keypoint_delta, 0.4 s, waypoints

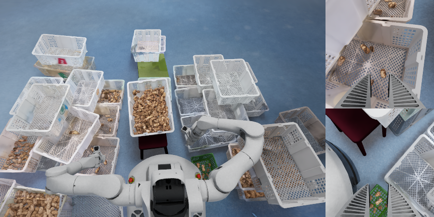R 200 1279 505, -5 99 12, 62 -6 78, 43. L -532 1423 434, -24 91 34, 96 17 21, 41. Camera 1659, 0 84 54, 100 0 0

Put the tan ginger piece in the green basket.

R415409548522503481482499511 L500500500504501501495499500
